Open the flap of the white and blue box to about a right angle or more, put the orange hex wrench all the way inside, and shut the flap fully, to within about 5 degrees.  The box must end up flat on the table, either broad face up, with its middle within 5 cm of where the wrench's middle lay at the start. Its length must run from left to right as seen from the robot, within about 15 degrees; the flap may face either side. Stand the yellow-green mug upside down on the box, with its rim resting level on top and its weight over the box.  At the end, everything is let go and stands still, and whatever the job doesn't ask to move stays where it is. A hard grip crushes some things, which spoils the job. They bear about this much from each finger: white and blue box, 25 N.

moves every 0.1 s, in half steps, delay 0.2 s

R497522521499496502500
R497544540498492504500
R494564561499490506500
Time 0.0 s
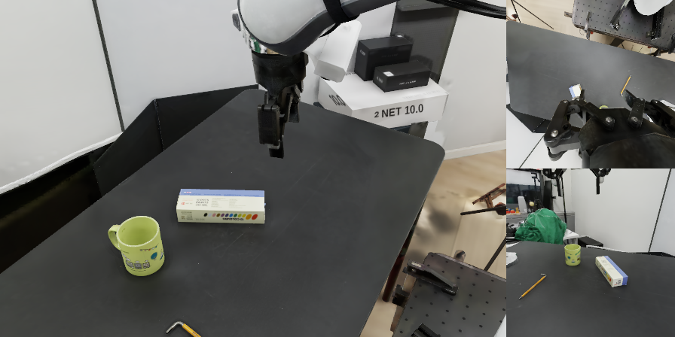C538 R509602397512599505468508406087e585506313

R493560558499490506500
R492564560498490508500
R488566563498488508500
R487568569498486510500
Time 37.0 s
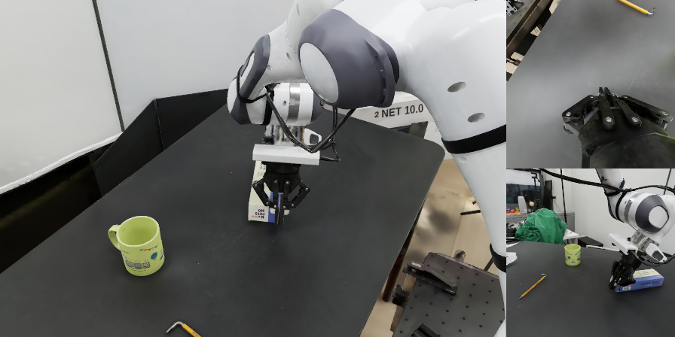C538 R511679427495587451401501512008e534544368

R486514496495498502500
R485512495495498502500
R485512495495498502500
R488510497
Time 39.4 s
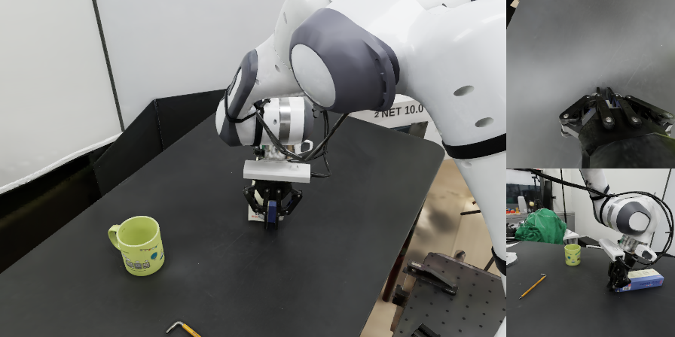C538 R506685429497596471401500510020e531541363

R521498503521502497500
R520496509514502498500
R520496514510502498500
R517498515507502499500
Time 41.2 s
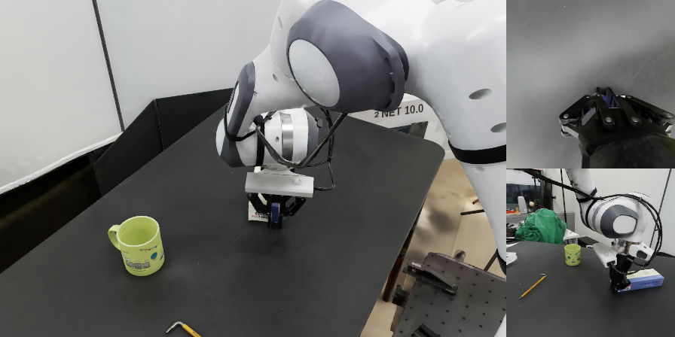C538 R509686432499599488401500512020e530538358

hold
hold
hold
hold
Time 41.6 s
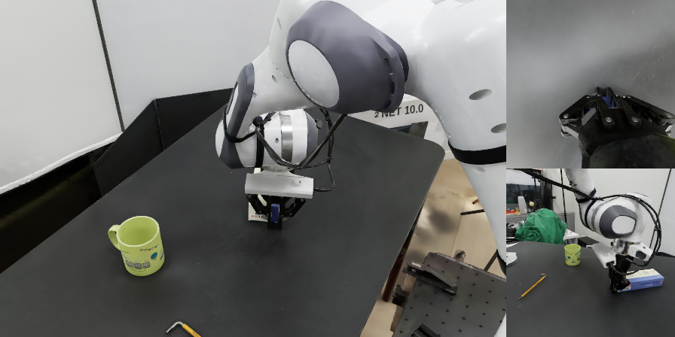C538 R509686431499599488401500512020e529538358

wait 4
R499502502
R499504502
R499504502
R499504502
R498504504
R498504504
R498504504500500500488
R498504504500500500488
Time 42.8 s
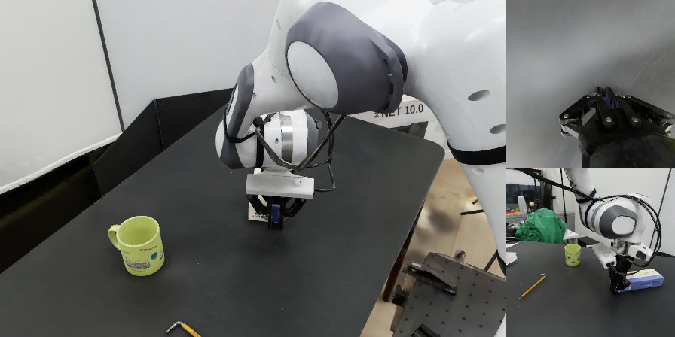C538 R509686431499599488401500511020e529538358

R499504502500500500490
hold
hold
hold
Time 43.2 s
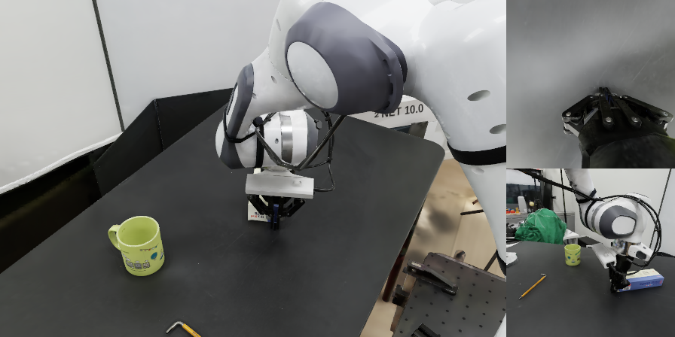C538 R509686431499599488401500511008e529538358

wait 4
R499502502
hold
R500500500496500500500
R500498500491500500500
R500494496481500502500
R500490491474500503500
R499486488465498504500
R499482484461498504500
R499480484456498504500
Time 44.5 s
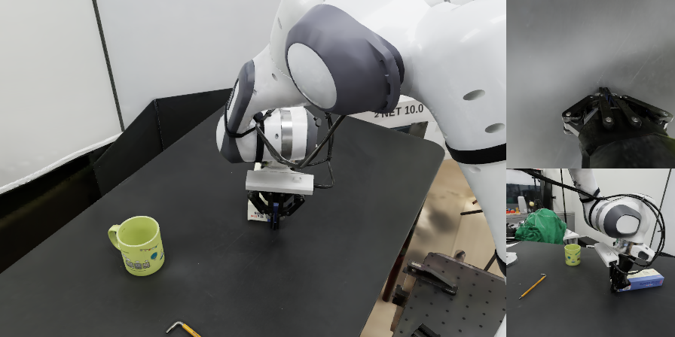C538 R509686431498598482401500512008e530539360

R499478484454498503500
R500478485454498503500
R500478487457498502500
R501478489462496502500
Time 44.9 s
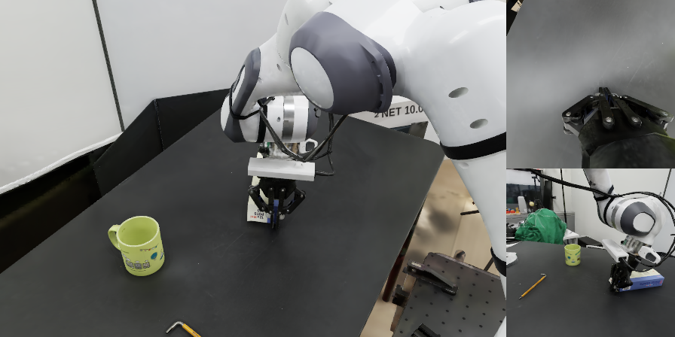C538 R508684430495593464401499512008e532543365

R502480490467496500500
R502482492477496498500
R503484493484496497500
R503484493491496496500
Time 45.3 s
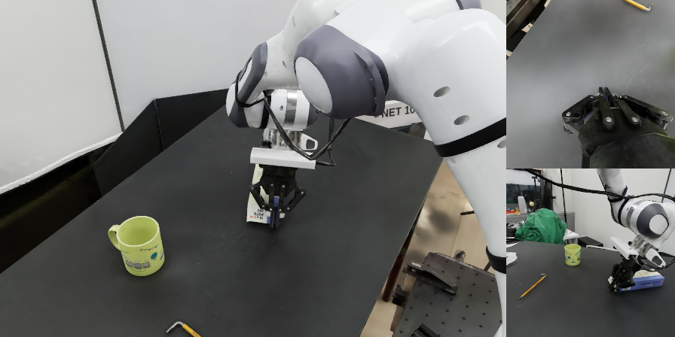C538 R508683429492585448401498513008e534549371

R503486495493496497500
R503486495495496496500
R503486495495496496500
R503486495495498496500
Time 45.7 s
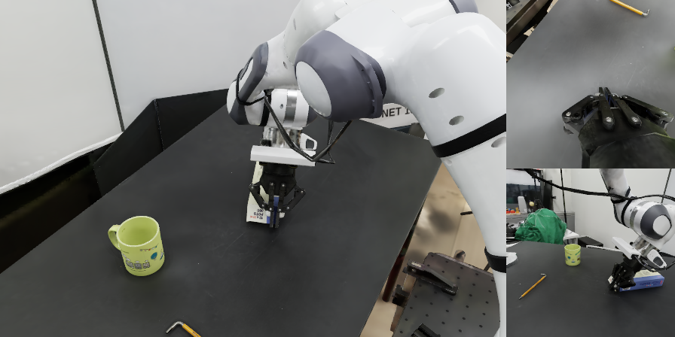C538 R508683429492584446401499512008e534551373

R504486495
R505486498
R504488500
R504490502
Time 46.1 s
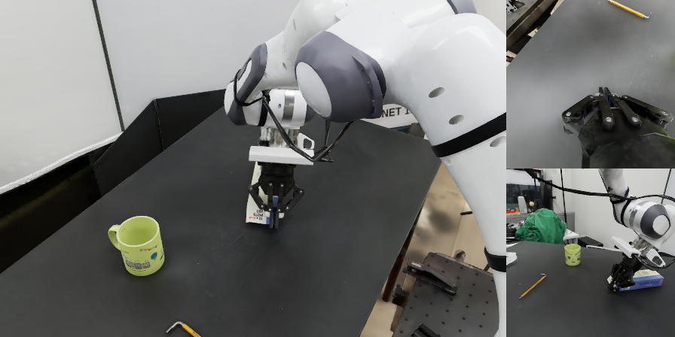C538 R508683428494583445400500510008e534552373

R503492499
R501494498
R499494497
R499494497
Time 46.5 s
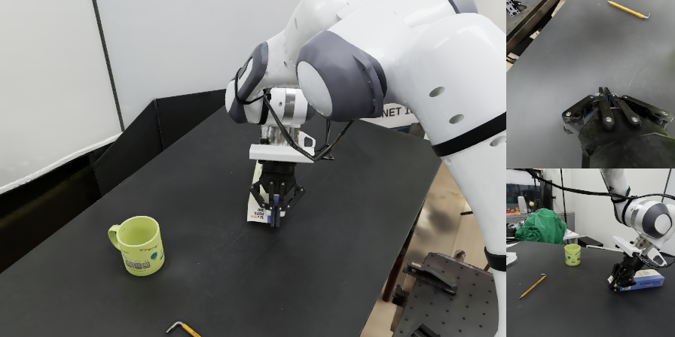C538 R509682428495583444401501511008e535551374

R499494497
R499494497
R500496496
R500498496
R501500494
R503500495
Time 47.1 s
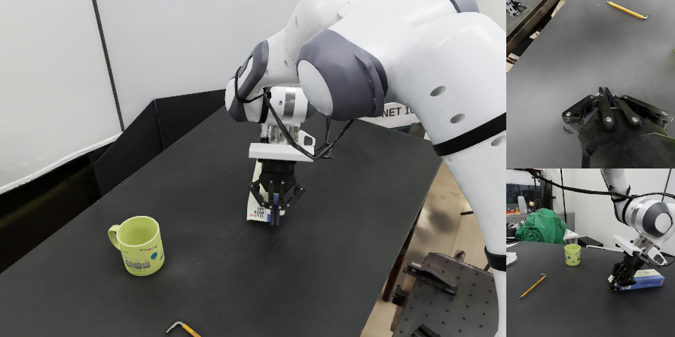C538 R508681428494583445401501511008e535551373

R503500495
R502500496
hold
hold
hold
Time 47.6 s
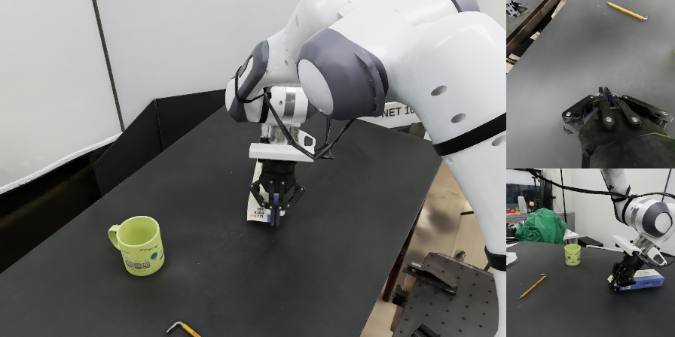C538 R508681428494583444401501511008e535551373

hold
hold
R500490491502500501512
R498478481502500501512
R497474479510486498540
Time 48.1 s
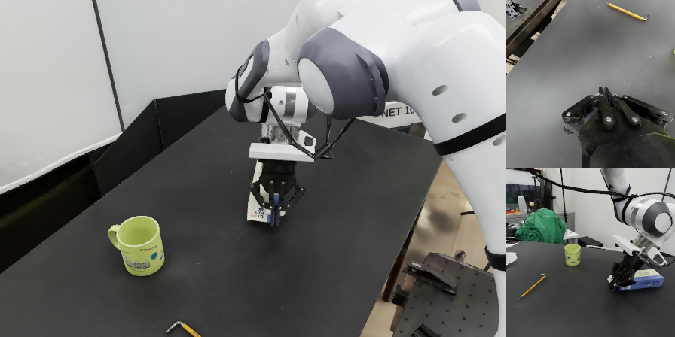C538 R509681428494583444401501511009e535550373

R499476479520472496540
R497480483528460493540
R499486484532454493540
R502488486534452494540
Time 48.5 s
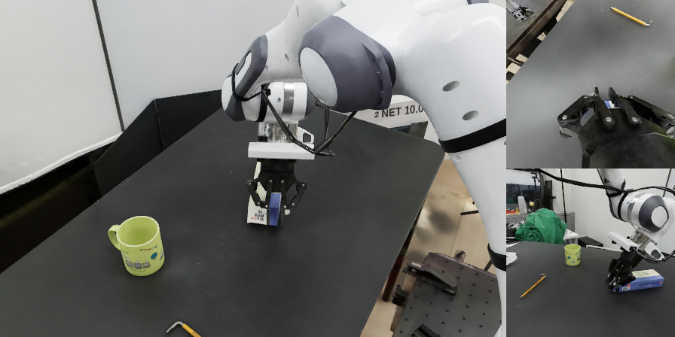C538 R508678425499585447400502504032e535546369

R508488488534452494540
R511484492533452496535
R511482496531452495526
R508480502531452495518
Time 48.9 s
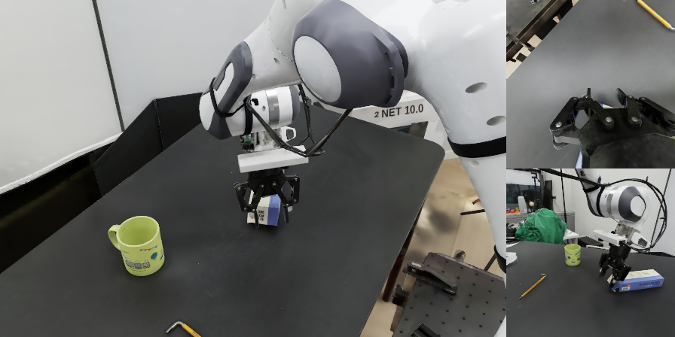C538 R507676422515591462402508482065e531539360

R504478506531452495510
R501478512533450496500
R497478516533450496500
R497480521531450495500
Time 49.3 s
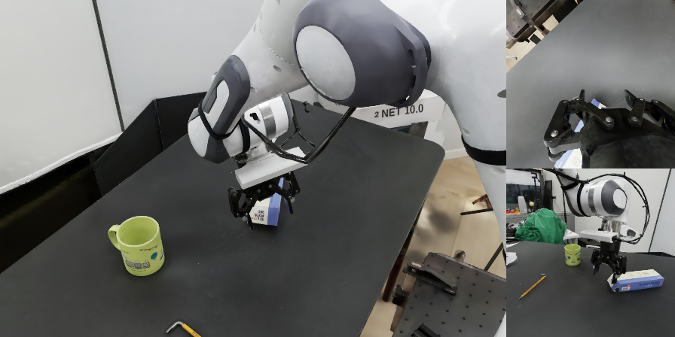C538 R506673421526595480409516461088e530533352

R496480522531452495500
R494482526531452495500
R494482528532454493500
R491484529534454494500
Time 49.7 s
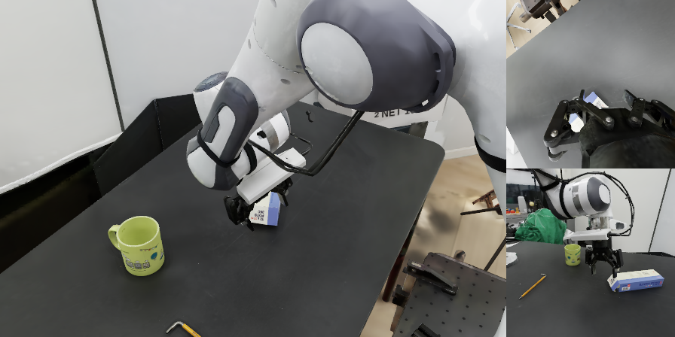C538 R505671422531595502423527442088e529529344

R490484531534454494500
R487486532533456496500
R488486534531456495500
R488492539534456494500
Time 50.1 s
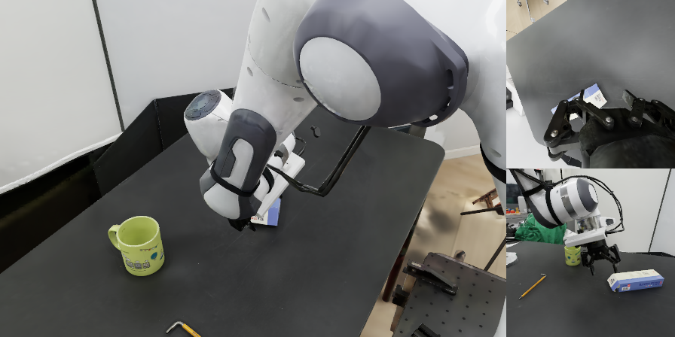C538 R504669424532592524440539430088e527527337

R489496543534456494500
R490506546536454493500
R491510549537454491500
R492512549538454489500
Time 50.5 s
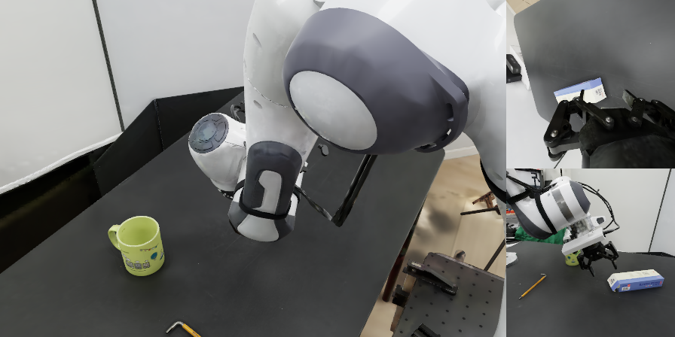C538 R502668425526586543458550424088e523529330

R489510552540452490500
R487502551533464491500
R484498552530472492500
R482494553527476495500
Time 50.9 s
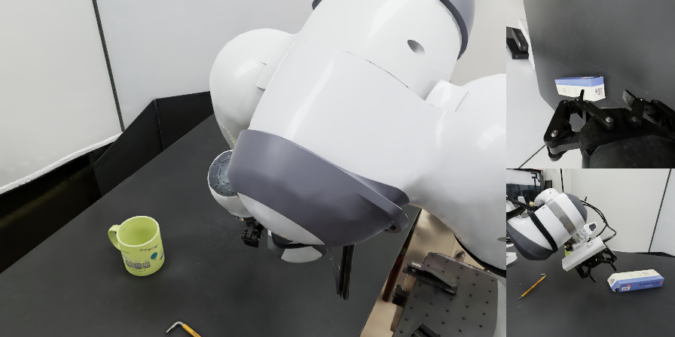C538 R503672426517580558476560424088e512539320

R479492554526476497500
R480492552526474497500
R479490550524478496500
R477486544521484499500
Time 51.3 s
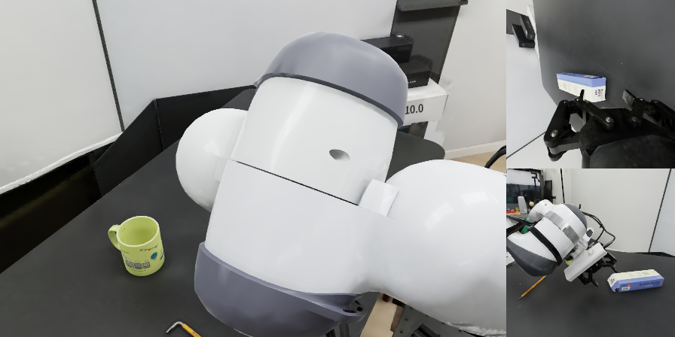C538 R504675428513575565486566426088e504552312

R472480540518488500500
R469474538515492500500
R467470538514492502500
R466470535512494503500
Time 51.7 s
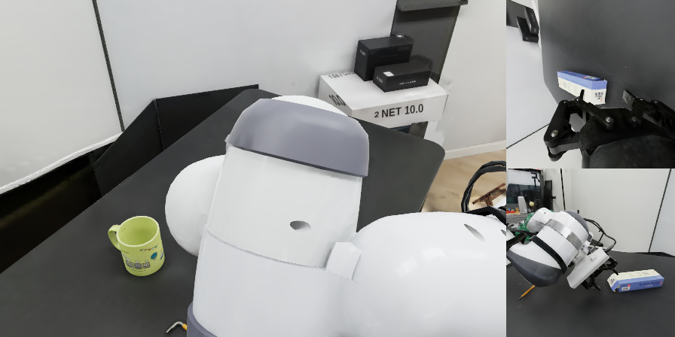C538 R505677429511572568491569428088e500561309

R470478530511494501500
R479490521507494499500
R490498513505496498500
R497502505
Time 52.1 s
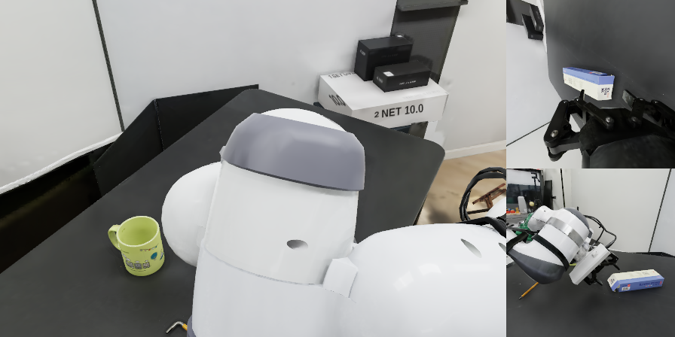C538 R501673433508569572491573432088e500564307

hold
hold
hold
hold
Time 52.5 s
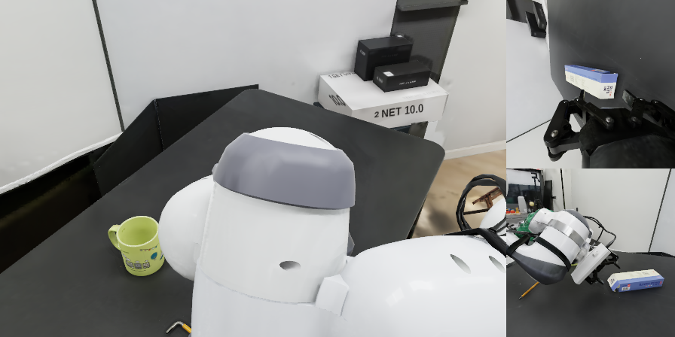C538 R501674434508567574493574433088e499567306

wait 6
R504518506497504501500
R507538514497506501500
R510544522497506501500
R511546529497506501500
R510538536
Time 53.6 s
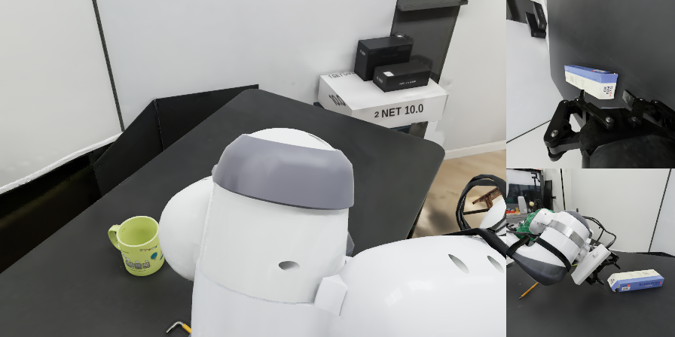C538 R501675434508568573492574433088e499567307

R506532538
R505526537
R503524537
R504524535
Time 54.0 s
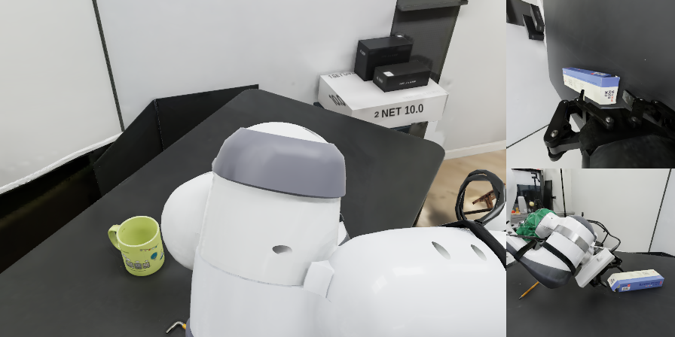C538 R502677438509568573490573433088e498568311

R504524533
R503524526
R502524519
R501522512
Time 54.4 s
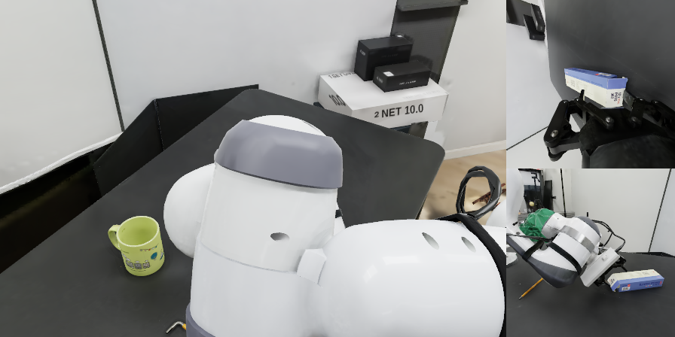C538 R503677442510568573490573433088e498569315

R500522509
R501518507
R503510508
R504498506
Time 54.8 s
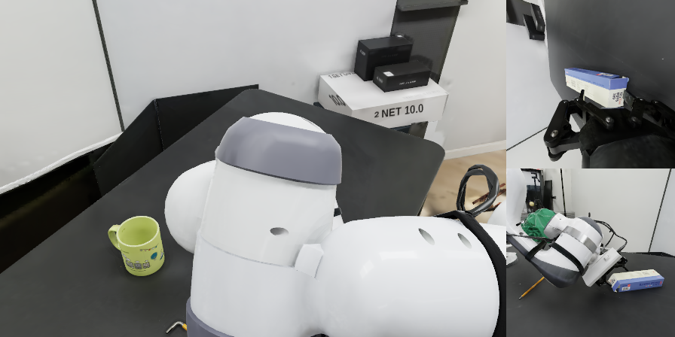C538 R503678443510568573490573433088e498569316

R502490505
R501480503
R501472503
R500462504
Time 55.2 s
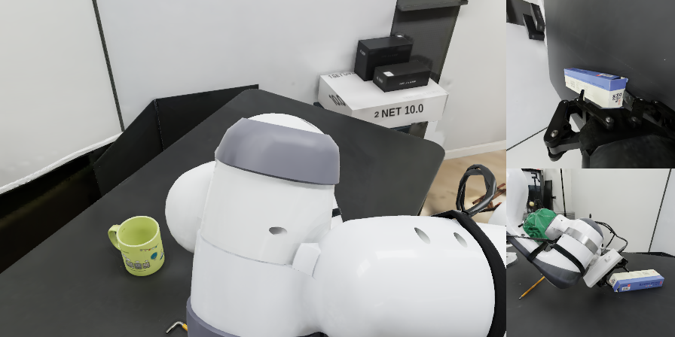C538 R503678444510568573490573433088e498570317

R500454504
R503450504
R508450502
R513450501
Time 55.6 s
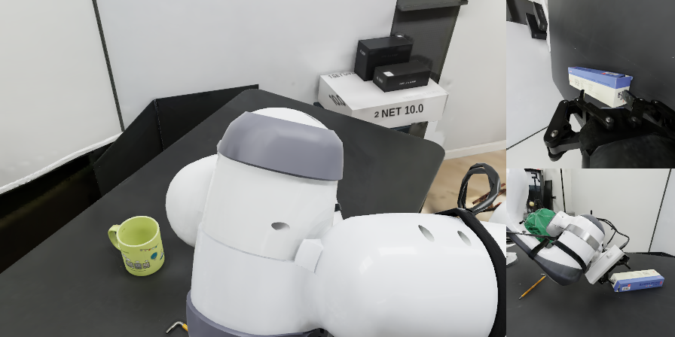C538 R502675446509567574490574434088e498568317

R516450503495504497500
R519456502495504497500
R519460502495504496500
R519472493495504496500
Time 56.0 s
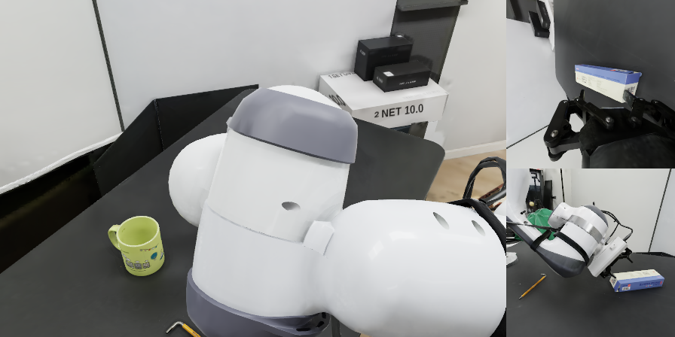C538 R501668449508567574490575434088e500563318

R518482486495504496500
R512494464495504496500
R512502450495504496500
R509502447495504496500
